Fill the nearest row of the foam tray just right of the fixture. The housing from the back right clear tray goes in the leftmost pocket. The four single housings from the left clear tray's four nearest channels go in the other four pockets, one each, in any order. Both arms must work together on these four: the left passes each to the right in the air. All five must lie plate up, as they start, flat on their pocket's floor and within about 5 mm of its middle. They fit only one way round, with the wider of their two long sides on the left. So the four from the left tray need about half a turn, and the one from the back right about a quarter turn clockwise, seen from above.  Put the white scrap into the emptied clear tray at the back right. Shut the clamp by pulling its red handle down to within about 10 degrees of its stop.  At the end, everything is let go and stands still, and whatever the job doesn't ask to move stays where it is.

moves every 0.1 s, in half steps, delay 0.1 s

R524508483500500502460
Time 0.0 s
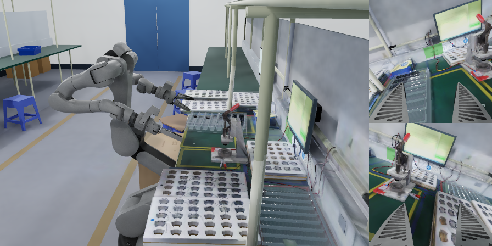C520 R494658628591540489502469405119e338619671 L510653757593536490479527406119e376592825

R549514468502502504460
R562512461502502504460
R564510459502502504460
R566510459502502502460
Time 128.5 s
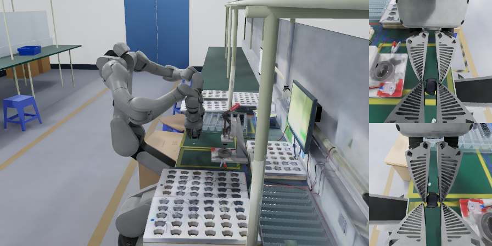C520 R512682689505585552599501489035e445619594 L512680693494585447401499510027e475600808

R500500500500500500494
R500500500500500500494
R500500500500500500494
R500500500500500500494
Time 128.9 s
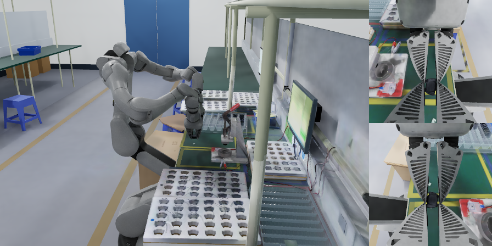C520 R512682689505585552599501489026e445619594 L512680693494585447401499510027e475600808

R500500500500500500494
R500500500500500500495
R500500500500500500507
hold
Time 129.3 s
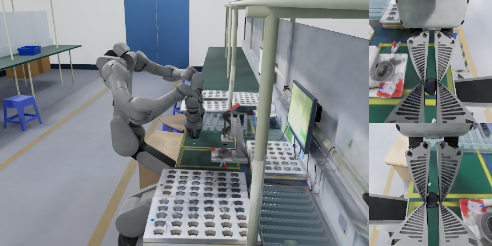C520 R512682689505585552599501489025e445619594 L512680693494585447401499510027e475600808

hold
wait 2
L500500500500500500514
L500500500500500500513
L500500500500500500508
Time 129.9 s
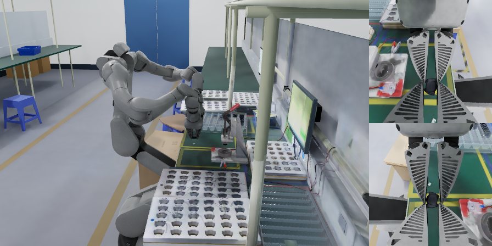C520 R512682689505585552599501489025e445619594 L512680693494585447401499510035e475600808

hold
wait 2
R498492486500502500500 L504486516
R497484472500506500500 L507472531502496500500
R491488451500514502500 L513474549500488500500
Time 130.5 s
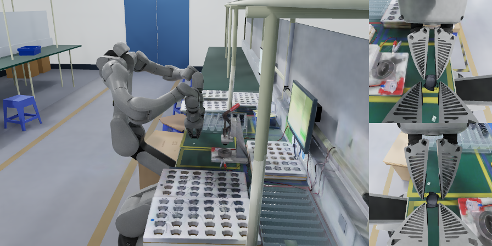C520 R512681688506585552599500488025e443618593 L513679695495585448400500509039e473599809

R491496433500520502500 L513486563500480502500
R487504441498518502500 L506502556500482504500
R485508439498518502500 L504508556500482504500
R486506431498520500500 L509508563500478502500
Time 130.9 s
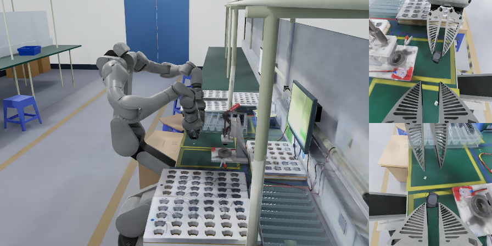C520 R511678677513585552597500476025e435615587 L517674706502585447400501497039e467596816

R485510423498522500500 L510512573502476504500
R487510453500514502500 L499514548502486504500
R487510451500514502500 L503510546500486504500
R489500441500520500500 L510504557498480504500
